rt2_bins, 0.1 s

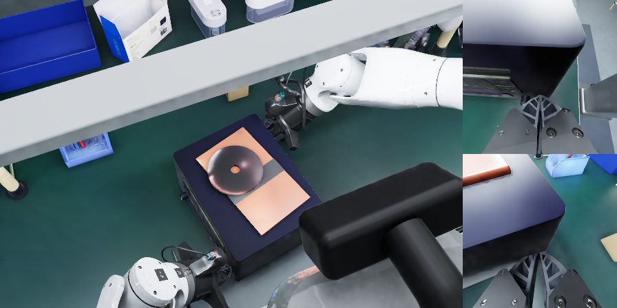R 463 -114 63, 12 62 -77, 98 -21 -1, 0. L 210 73 57, 14 -61 -78, -97 -23 0, 0. Camera -8 152 951, 45 -18 -87, -37 -93 0

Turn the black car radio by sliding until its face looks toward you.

0 128 130 130 128 128 128 255 129 127 130 128 128 128 254
